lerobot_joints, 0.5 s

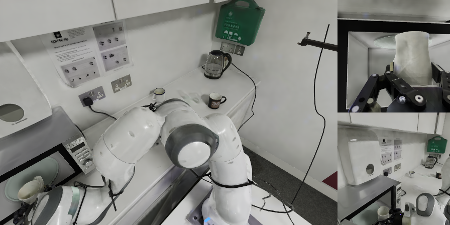R joints 24 25 37 -111 -106 125 124, 512 539 134, 91 11 -40, -12 99 0, 68. Camera -16 332 770, 54 -51 -67, -70 -72 -1
{"j1.pos": 23.5, "j2.pos": 24.6, "j3.pos": 37.0, "j4.pos": -111.0, "j5.pos": -105.6, "j6.pos": 124.6, "j7.pos": 123.5, "grip.pos": 77}

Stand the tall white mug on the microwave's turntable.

{"j1.pos": 21.6, "j2.pos": 31.3, "j3.pos": 35.3, "j4.pos": -101.8, "j5.pos": -108.5, "j6.pos": 127.3, "j7.pos": 119.5, "grip.pos": 32}
